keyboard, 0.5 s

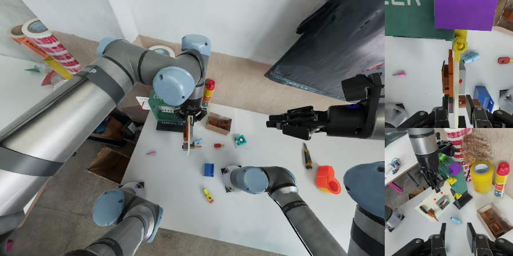R 278 309 159, -64 70 32, 65 26 72, 33. L 23 483 223, 0 97 -25, 100 0 0, 29. Camera 762, 7 92 38, 100 -7 0

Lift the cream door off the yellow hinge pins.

L> f12 s3
